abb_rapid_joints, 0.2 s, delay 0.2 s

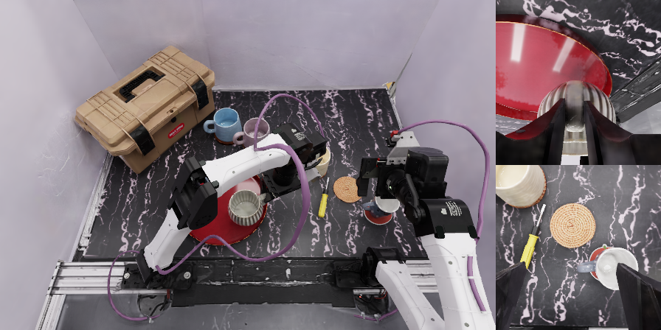R joints 0 38 47 -49 -1 0, 209 -305 204, 77 0 -64, 0 -100 -1, 90. L joints -59 128 121 -87 -1 7, 203 -17 119, -3 8 -100, -91 -41 0, 16. Camera -126 22 852, 51 2 -86, 0 -100 -3
T_ROB_R: MoveAbsJ [0.0,38.0,46.7,-48.6,-0.7,0.3], vmax, fine, tool0;
T_ROB_R: g_MoveTo 90.4;
T_ROB_L: MoveAbsJ [-58.8,128.3,120.6,-86.8,-0.6,7.4], vmax, fine, tool0;
T_ROB_L: g_MoveTo 16.3;

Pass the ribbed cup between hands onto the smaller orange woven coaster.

T_ROB_R: g_MoveTo 91.1;
T_ROB_L: MoveAbsJ [-55.9,126.2,117.4,-85.9,0.7,-3.8], vmax, fine, tool0;
T_ROB_L: g_MoveTo 0.0;
